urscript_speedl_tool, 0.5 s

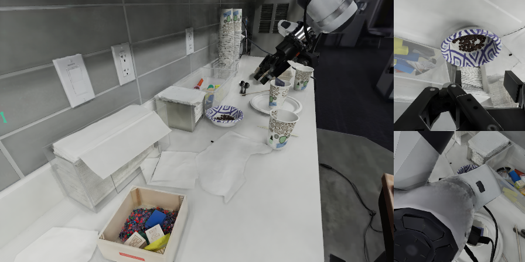R 237 247 738, -65 75 -13, 14 -5 -99, 57. Camera 413, -1 54 84, 100 1 0

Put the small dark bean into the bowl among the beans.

speedl(in_tool([-0.111, 0.152, 0.205, 0.16, 0.71, 0.37]), a=5)
rq_move(164)
